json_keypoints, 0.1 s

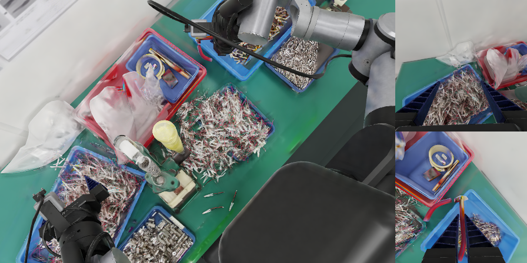R 470 -355 130, 44 8 -89, 67 -70 27, 15. L 431 220 216, 78 -12 -61, -17 -99 -2, 103. Camera 197 8 1007, 13 -14 -98, -74 -67 0
{"right": {"points": [417.0, -364.6, 237.5, 458.4, -342.7, 125.6, 481.5, -366.9, 134.9]}, "left": {"points": [336.5, 234.3, 288.7, 420.3, 159.2, 214.2, 441.0, 280.8, 217.2]}}

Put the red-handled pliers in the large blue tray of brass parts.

{"right": {"points": [399.7, -386.9, 224.6, 456.9, -377.5, 119.1, 467.9, -392.9, 125.5]}}
